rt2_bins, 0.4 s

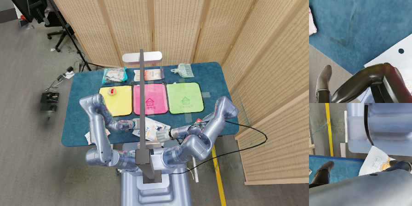R 157 -104 76, -1 -21 -98, 0 98 -21, 104, tips 4 67 145, 4 161 145, -14 84 91, -31 83 84, -45 82 69. L 260 131 55, -17 47 -87, 30 -82 -50, 102, tips 12 64 141, 20 157 143, 32 81 98, 42 80 77, 56 83 63. Camera -144 -27 1236, 46 -2 -89, -7 -100 -2

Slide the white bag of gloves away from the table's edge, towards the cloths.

0 128 128 128 128 128 128 0 128 128 128 128 128 128 128 128 128 128 128 128 128 128 128 128 127 120 128 128 128 0 128 128 128 128 128 128 128 128 128 128 128 128 128 128 128
